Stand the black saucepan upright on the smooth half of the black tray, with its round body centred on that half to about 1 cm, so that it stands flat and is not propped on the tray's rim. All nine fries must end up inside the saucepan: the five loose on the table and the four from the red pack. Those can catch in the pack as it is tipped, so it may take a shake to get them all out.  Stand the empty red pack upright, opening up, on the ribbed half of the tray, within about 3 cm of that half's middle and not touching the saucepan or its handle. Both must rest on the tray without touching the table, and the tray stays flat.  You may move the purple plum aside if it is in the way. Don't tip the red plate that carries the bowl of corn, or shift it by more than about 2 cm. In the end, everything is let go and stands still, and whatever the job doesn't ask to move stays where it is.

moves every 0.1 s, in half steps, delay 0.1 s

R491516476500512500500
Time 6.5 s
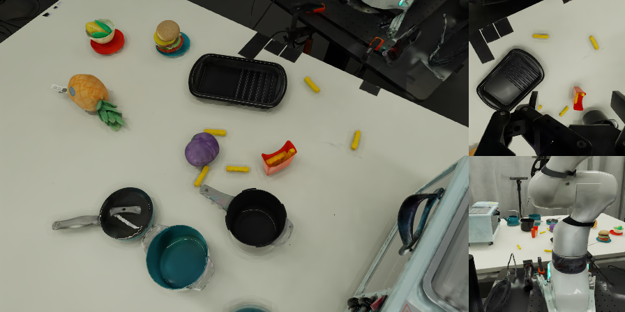C563 R543579374502600493557493418087e615486469

R482532453500522500500
R479540442500526500500
R473546429502530499500
R465548420502534499500
R465540425502532499500
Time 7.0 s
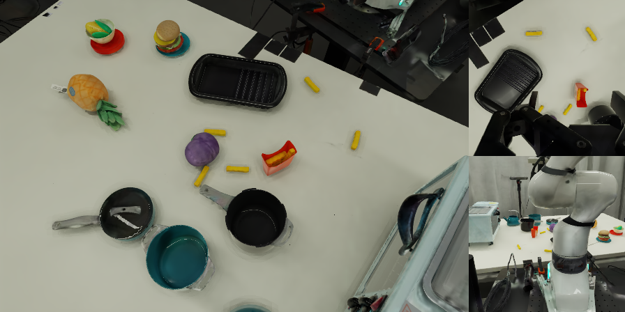C563 R541585367502600493545493411087e611486464

R461542424503534500500
R458544421503536500500
R460540426501532502500
R461542424501534502500
R458544421501536502500
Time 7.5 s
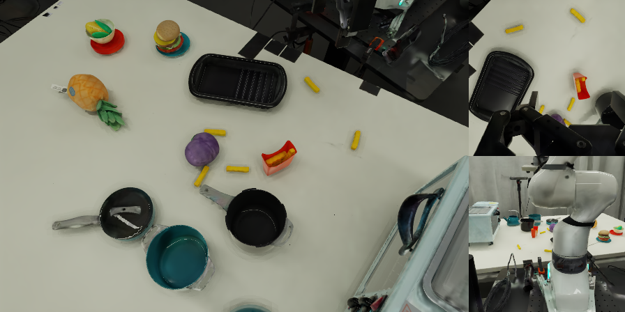C563 R537594355502600493526493404087e601487453

R462540428501532502500
R461542424503532500500
R460546419503534500500
R462540422501532502500
R461544418501534502500
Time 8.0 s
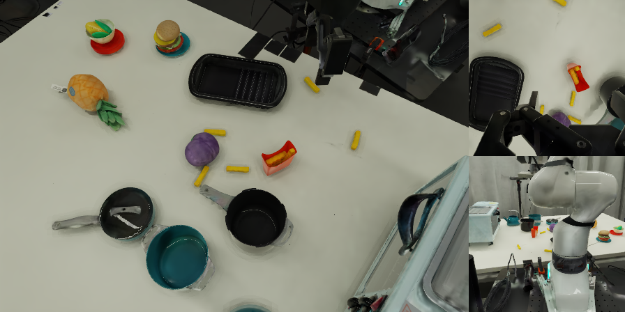C563 R532602343501600495505495400087e591490442

R463546414501536502500
R467540421501532502500
R466544417501532502500
R462546415501534502500
R462542422501532502500
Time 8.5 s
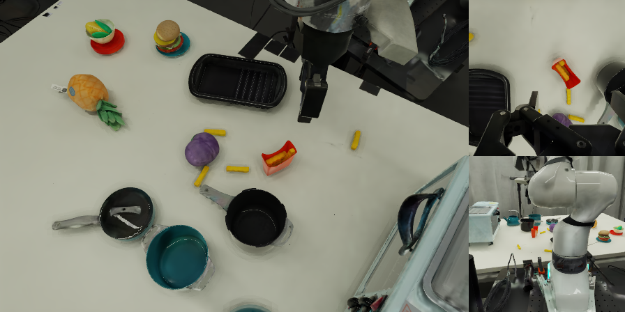C563 R527611330500600496482496402087e581498430

R460546419501534502500
R458550418501536502500
R461544424503532503500
R461548421503532503500
R464546424503532503500
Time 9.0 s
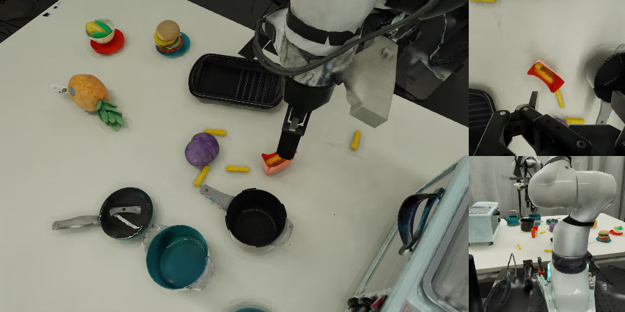C563 R522620317499600496462496408087e575507419

R466542430504532502500
R471530449504522502500
R475524456504518502500
R476518465504518502500
R479516468506516501500
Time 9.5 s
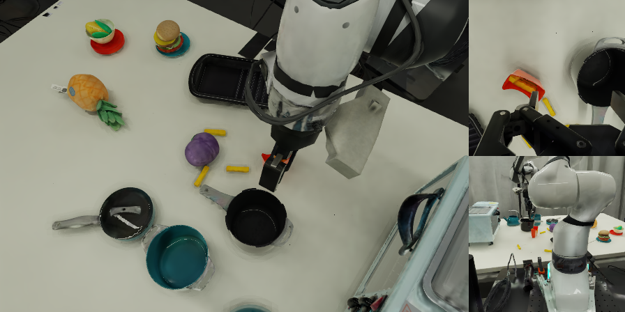C563 R518627308499600495450495414087e571515411

R483514473507514502500
R485512476507512502500
R485510479504512502500
R486508480504510502500
R486508483504510502500
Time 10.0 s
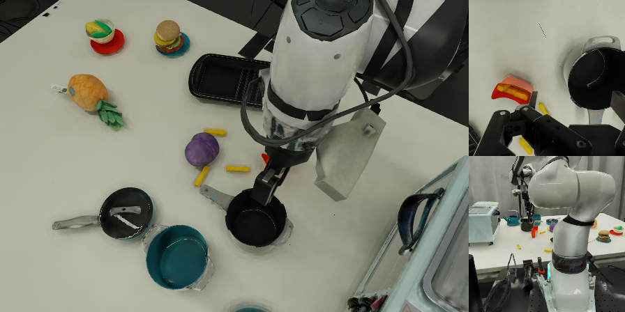C563 R516631304498600496443495418087e570521407

R487508485506510501500
R490504488506508501500
R492500491504506502500
R492498494504504502500
R495496497
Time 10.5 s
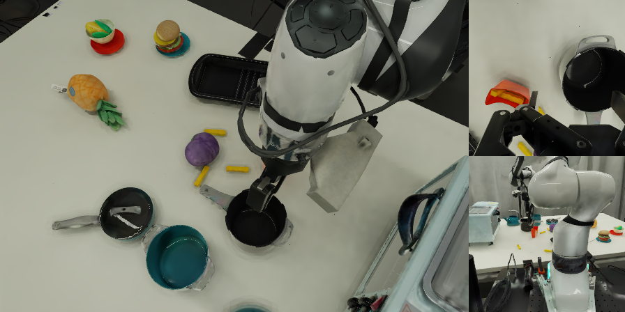C563 R515632302498600496440496420087e569524405

R494494499
R494494499
R496496498
hold
hold
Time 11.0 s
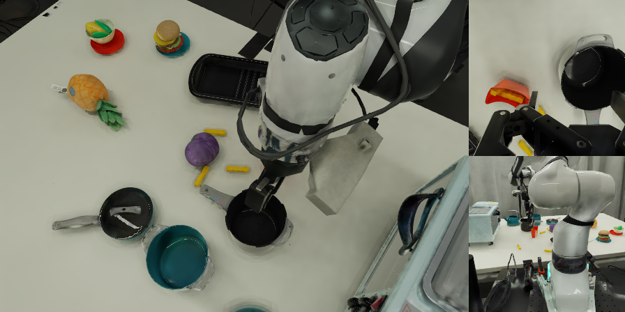C563 R515632302498600497439497421087e570524405

hold
hold
hold
hold
hold
R503528503500500500460
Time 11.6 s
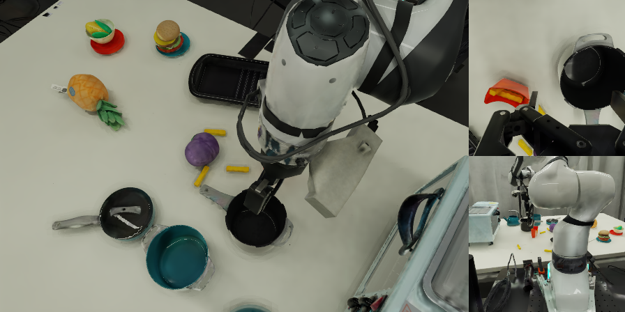C563 R514632301498600498439497421087e570525404

R507558505500500500460
R505558503500500500460
R504570499498500501468
R502574496497500503478
R501568494494500502487
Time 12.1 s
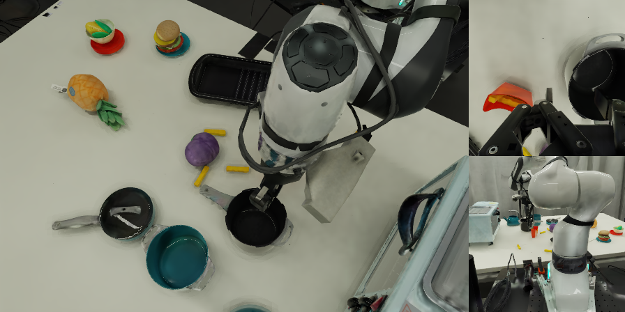C563 R516642303499600500439500421045e569529402

R499562496494500502500
R499546498494500502500
R499534498
R500518497495500504500
R499508496495500504500
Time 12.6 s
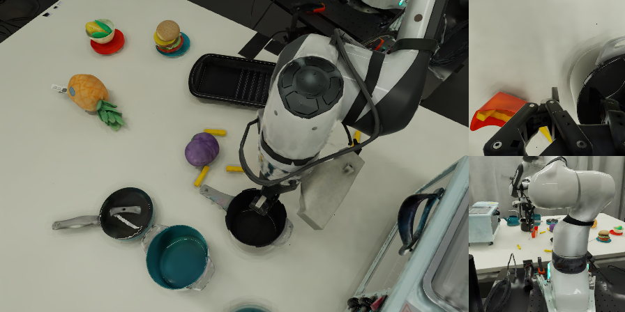C563 R516651303499600500439500421042e568533400

R499502496494500502500
R499500496494500502500
R499500496494500502460
R499500496494500502460
R500502500496500501461
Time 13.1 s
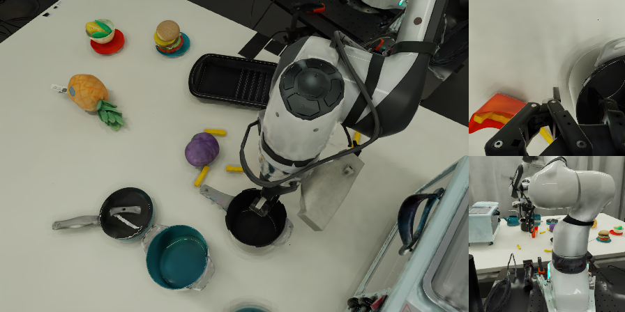C563 R516651303498600499439498421034e568533400

R503500503498500501471
R502498506500500500481
R504496505500500500491
R502458506500496500500
R500422510500494500500
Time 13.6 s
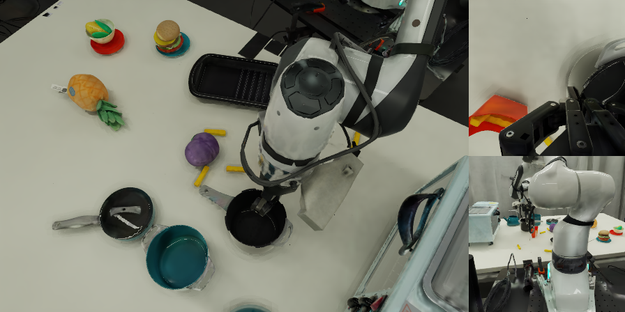C563 R516652302497600498439497421004e568532401

R493396526500478500500
R487382550502462499496
R479394582505450496496
R476410603506446495496
R476438613506446495496
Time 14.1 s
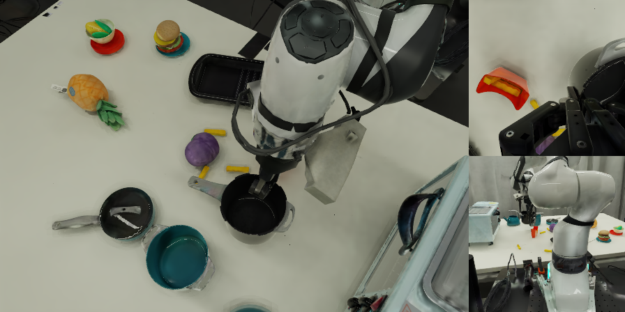C563 R511634308496600496456494411004e569522408

R480460612506448495496
R488476593503456495496
R489486587502456496496
R485488582500454497496
R486490571499458498496
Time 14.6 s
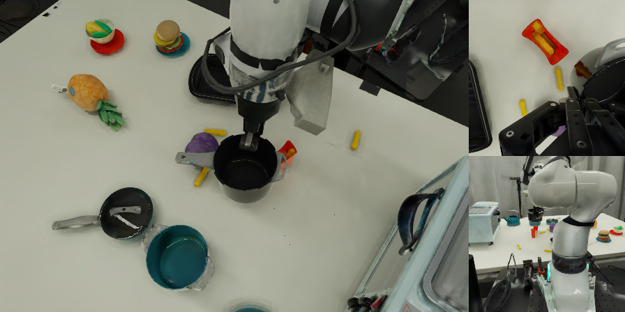C563 R505630327498600498481498402004e567512418

R480488573499458498496
R478488577499456498496
R480488568496460498496
R477488573496458498496
R476486574496456498496
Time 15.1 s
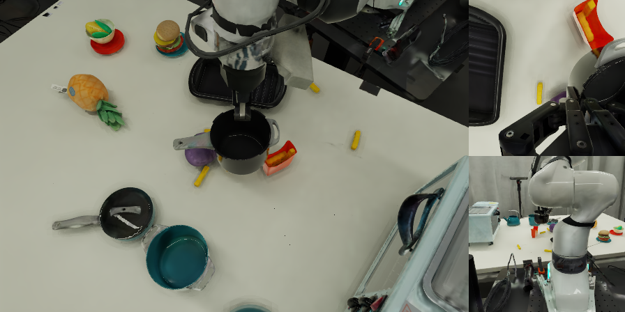C563 R501630340499600499502499400004e566508425

R479486566496460498496
R478486567496460498496
R477486570496456498496
R480486561496460498496
R477488563495460497496
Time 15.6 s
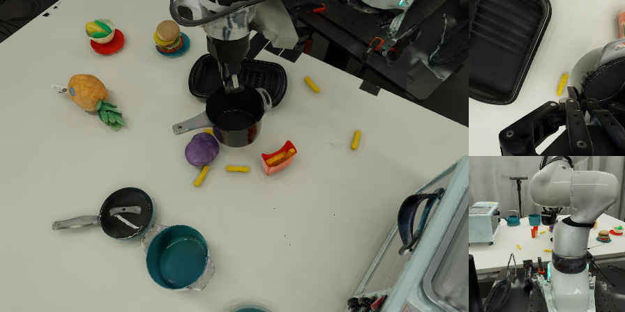C563 R494630357499600499528500404004e565504433

R475490567495458497496
R476490559495462497496
R473492561495460497496
R470492564495458497496
R473492556495460497496
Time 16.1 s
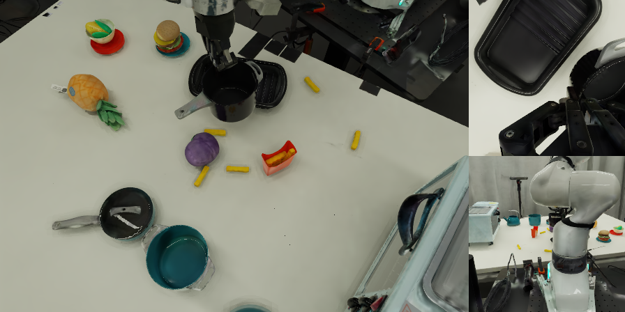C563 R489631372501600500549499413004e564502439

R469494559494460499496
R467496561494458499496
R471496553494462499496
R467498558494460499496
R464500560494456499496
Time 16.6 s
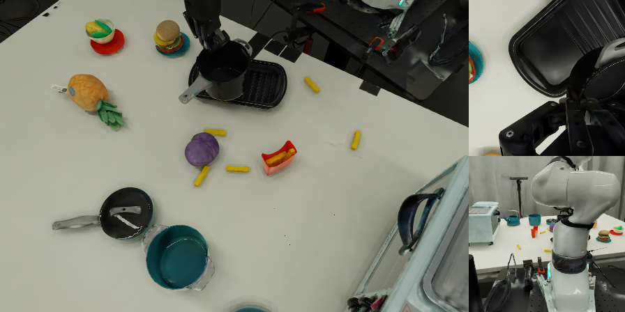C563 R484633384501600500566499425004e563502443

R468500552494460499496
R468518547494464499496
R469532538494468499496
R475530520496476498496
R479542506496482498496
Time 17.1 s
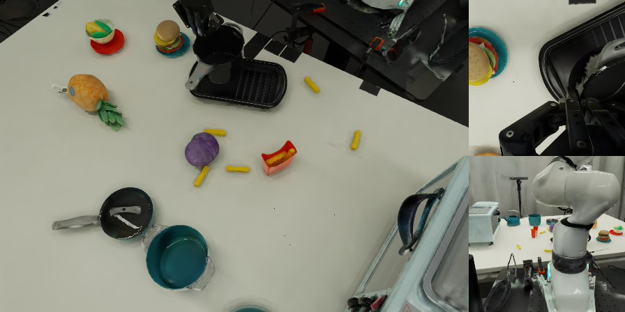C563 R479636398502600500580498440004e560502447

R482544494497488500496
R482540491496490501496
R482538491496492501496
R484532493496494501496
R483526496498494501496
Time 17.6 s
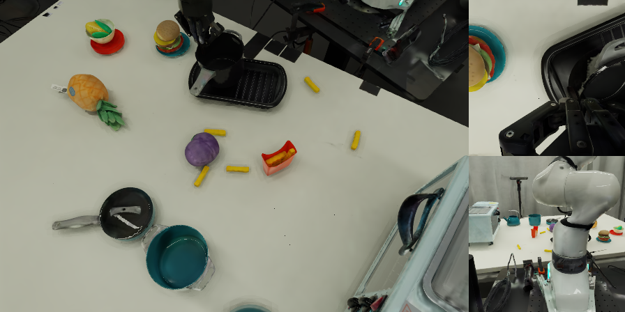C563 R480643398503600499582497443004e557505447

R485522497498494501496
R485518497498494501496
R485518497498494501496
R489516499498494501496
R490516500498494501496
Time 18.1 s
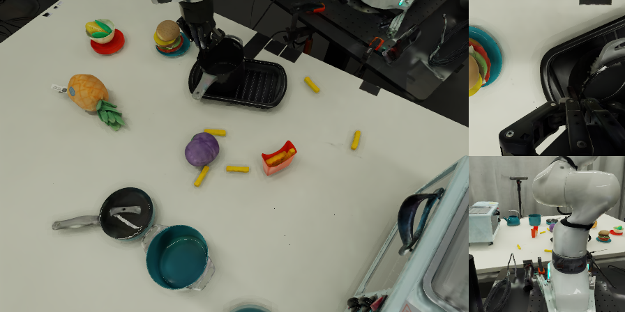C563 R480647398504600499582496443004e555507446

R490512500
R487506497497494503496
R485504497497494503496
R483502496
R483500496
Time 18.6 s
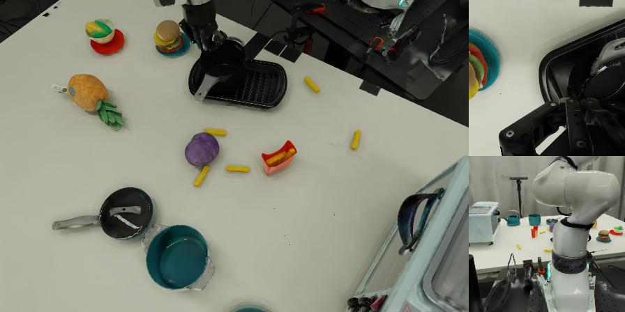C563 R481649399503600499582496443004e554507446

R483500496
R485500497
R486500496
R489502493
R494502492
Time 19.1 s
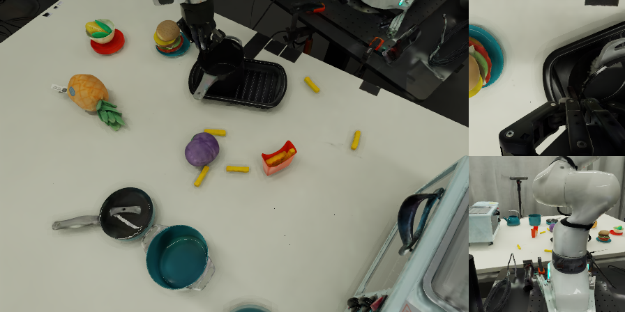C563 R479649399502600498583497445004e554507446

R498502494
hold
hold
hold
hold
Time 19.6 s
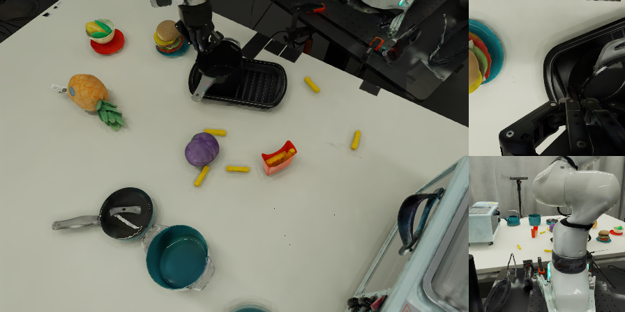C563 R479649399503600498584496445004e553508446

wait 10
R503500503
R499502506
R499506506
R498512507
R498512504501502502532
R500512503500500500532
R498508501500502500530
R498504501500502500520
R501466502501494502511
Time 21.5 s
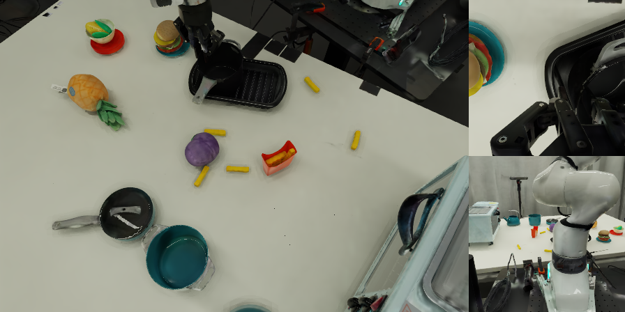C563 R479649399503600498584496445034e554507447

R503428500501488502500
R530418496501476502500
R557418494501468502500
R567442497500470500500
R587470499500466500500
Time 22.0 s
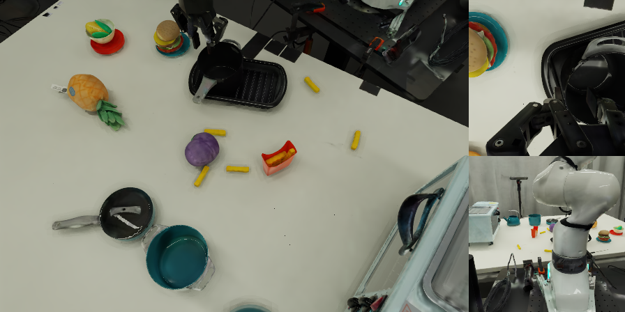C563 R482638397502600499590498457036e560502448

R597488501498464501500
R591498501498468501500
R591502498497466503500
R591504495497464505500
R583504494495468507500
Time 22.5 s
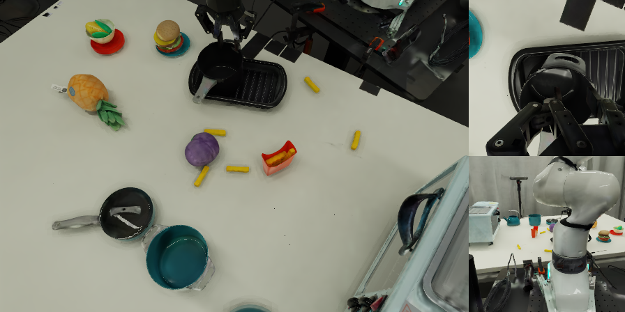C563 R499637396504600501597496478036e568497448

R586506494495468507500
R587510493495466507500
R580510494495468507500
R583514491495466507500
R585518490495464507500
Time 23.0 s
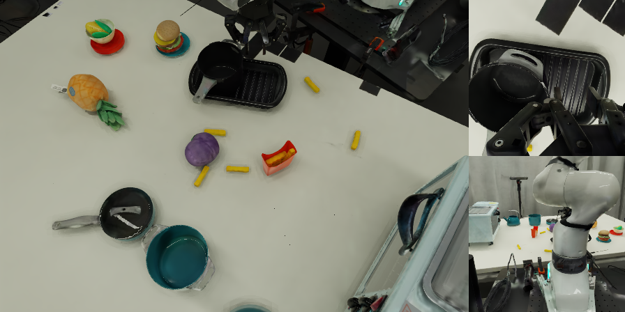C563 R514640394504600502600496499036e575494448

R578516491495466507500
R579520489495466507500
R580522491495464507500
R573520492495466507500
R575522490495466507500
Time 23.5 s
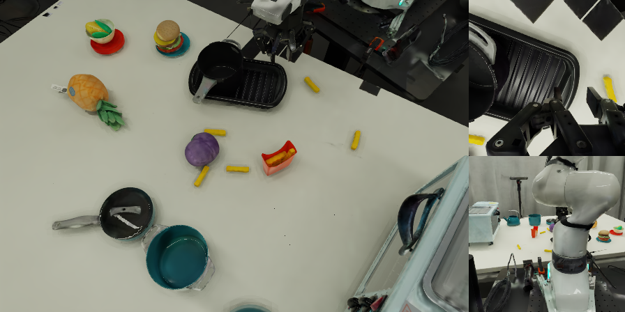C563 R529645392503600502598496519036e578493447

R572522490494466508500
R568520491494468508500
R549512493495476507500
R539510494495480507500
R532506492495482507500
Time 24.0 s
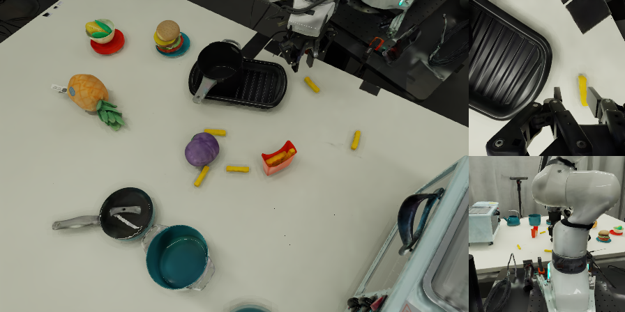C563 R542650391502600502592497538036e580492445

R532506492494484505500
R529506492494486505500
R525506493494488505500
R522504492494490505500
R519504492495492504500
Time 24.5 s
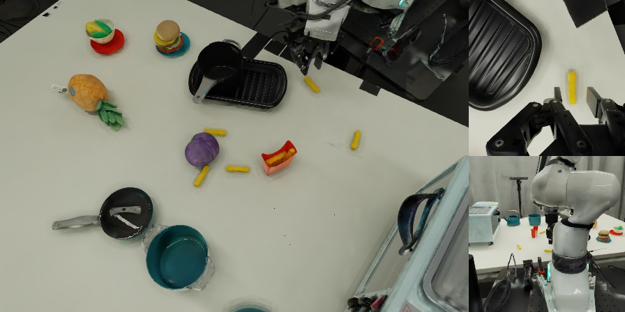C563 R547651391501600502589498546036e581492444

R519504492495492504500
R518506490493492504500
R515504490493496504500
R509504492494498502500
R505502493494500502500
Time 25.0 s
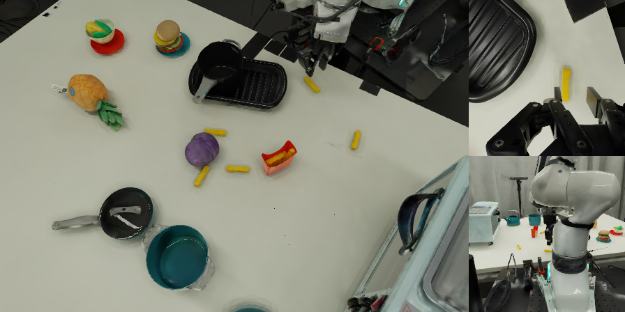C563 R550652390500600502586498551036e581492443

R502502493494502502500
R502502493494502502500
R502502493494502502500
R503502495
R502502496
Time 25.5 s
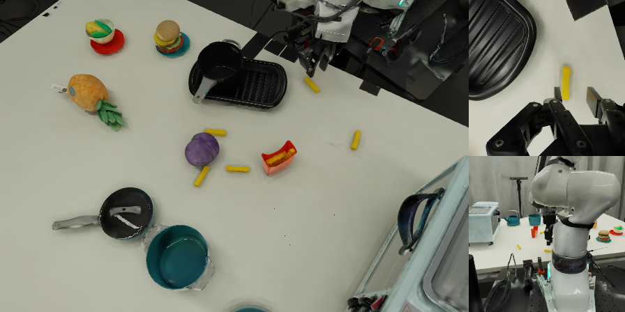C563 R550652390500600500586500551036e581492443

hold
hold
hold
hold
R496526498
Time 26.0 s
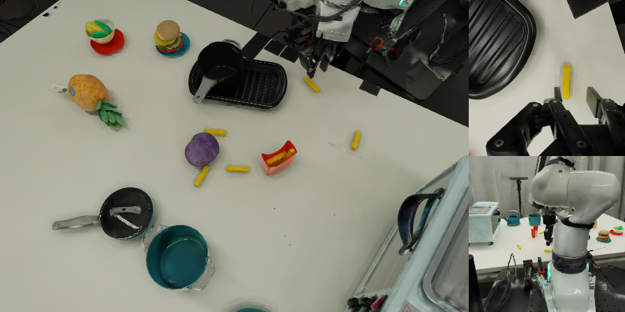C563 R551652389499600500586501551036e580493442

R493550495
R495562494
R495564491
R494552489
R494538489
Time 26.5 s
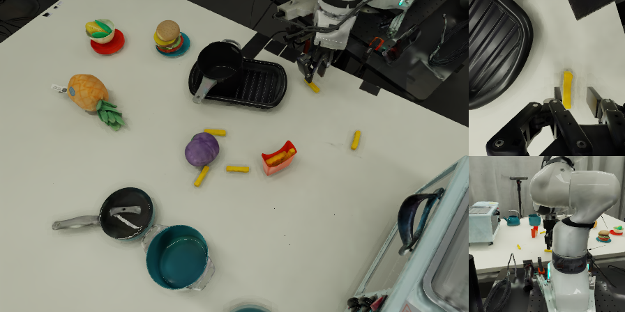C563 R551659390499600500586501551036e575496439

R494524489
R494516492
R494510492
R492506494
R492504494
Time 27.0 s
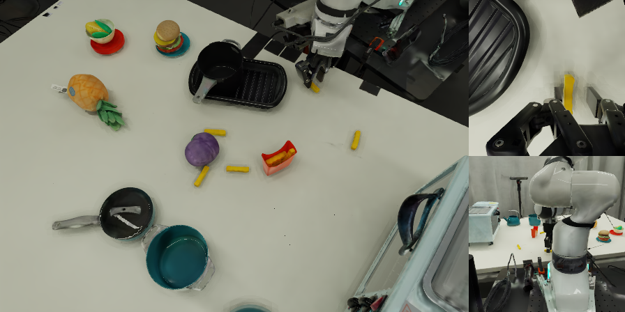C563 R551663390500600500586500550036e571499436

R492502494
R492502494500502500464
R492502494500502500464
R493502495500500500467
R496502498500500500477
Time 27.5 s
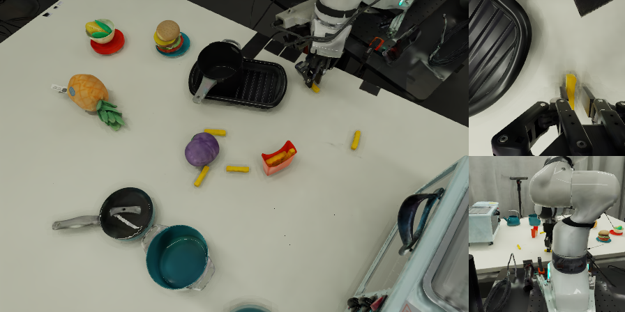C563 R550663390499600499587501550018e571499436

R484474500500508500487
R473446502500518500490
R450422505501532502490
R432406515504538502490
R421400521506544501490
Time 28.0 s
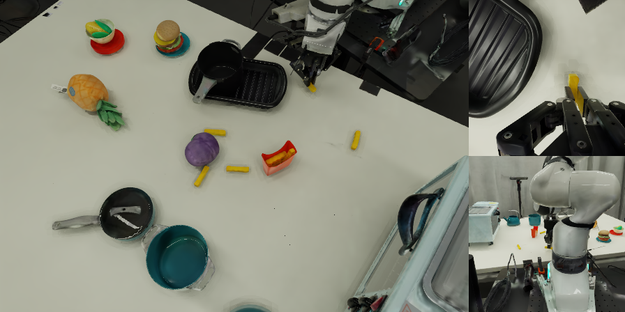C563 R544657387500600497593501536010e573497440

R421402523506546501490
R420412522504546499490
R418420520504546499490
R420434519503546497490
R422444515503546497490
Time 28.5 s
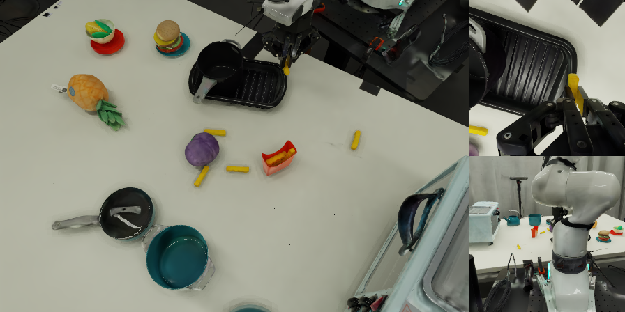C563 R526642389497600498600503506010e580492446

R440460513503536495490
R439468511503536495490
R434474508502540493490
R445482506501534494490
R437490505501536494490
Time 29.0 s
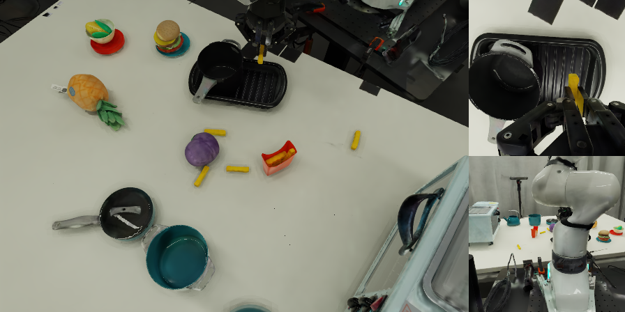C563 R513636390496600499599504484010e579492448

R430496503502540493490
R440498503502534493490
R430502503502534493490
R424504502502538493490
R437504502502532493490
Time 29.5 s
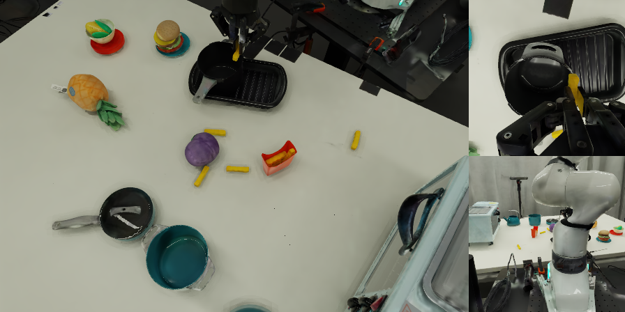C563 R500635390496600499592503461010e572495447

R443528503503526495490
R452550501503520495490
R469548500503514495490
R483556496502508496490
R492552491
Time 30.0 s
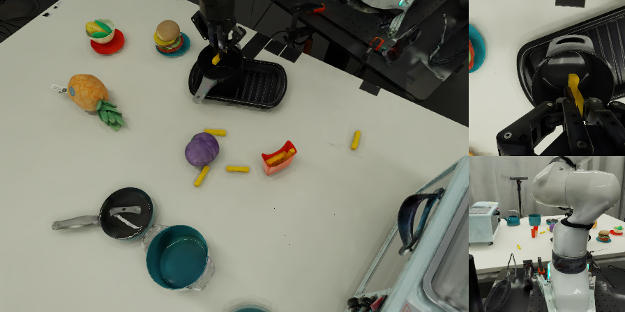C563 R489642392498600501585502447010e563501445

R498548491
R499542493
R498528494
R499522496
R499516496
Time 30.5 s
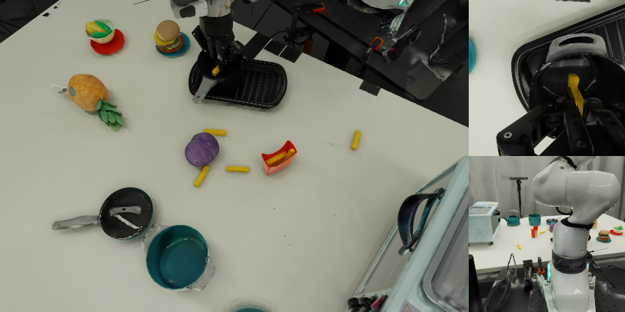C563 R489650391499600501585501447010e558505443

R502516496
R503516497
R503516497
R503516497
R503514497
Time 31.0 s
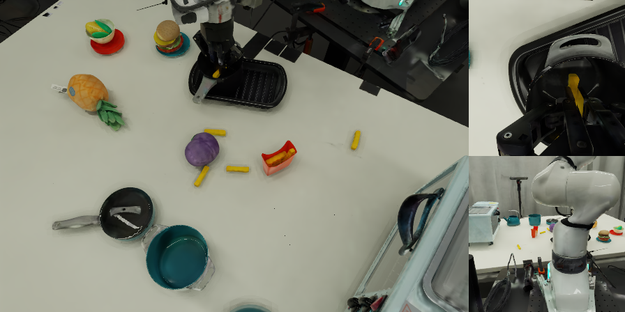C563 R489653391499600501585501447010e556507443

R503508497
hold
hold
R500496497
R500496497
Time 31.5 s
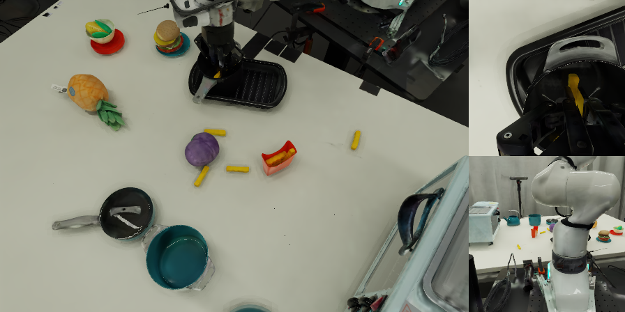C563 R489655391499600501585501447010e555508442

R500496497
R502496499
hold
hold
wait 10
R503500503502500499514
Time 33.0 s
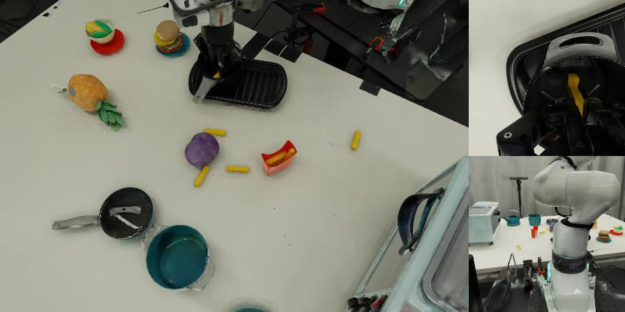C563 R489654391498600500585502447010e555507442

R503500503502500499511
R503498503502500499511
R503494500
R503456500
R504418502
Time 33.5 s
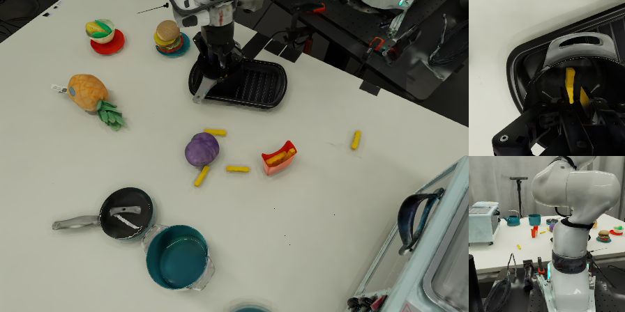C563 R489653391498600500585502447021e557506442

R509396485500516497500
R515386465499532496500
R525418438499540496504
R528454418499542496500
R525484420499536496500
